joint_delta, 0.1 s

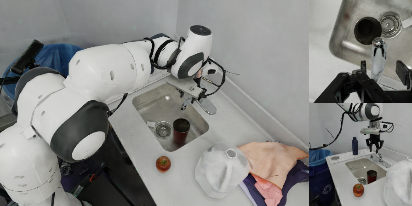R joints -9 14 7 -103 -3 118 -8, 630 -27 170, 2 1 -100, -14 99 0, 52. Camera 119 -313 874, 44 42 -79, 69 -72 0

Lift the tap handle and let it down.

R506479502469504574552501
